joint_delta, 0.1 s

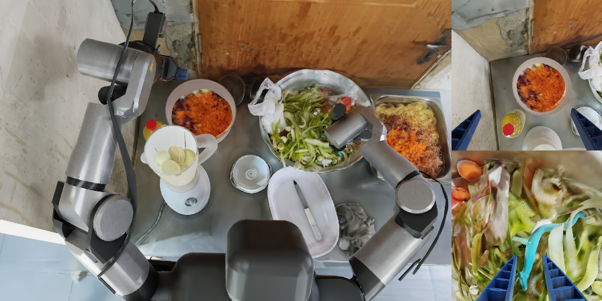R joints -97 -70 97 -80 -88 63 41, 520 -325 141, 30 -15 -94, -95 4 -30, 29. L joints 23 164 39 -54 -31 -72 -93, 535 220 517, 57 -7 -82, -15 -99 -2, 101. Camera 47 52 1261, 34 0 -94, 3 -100 1

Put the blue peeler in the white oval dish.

R512510503513505488496501
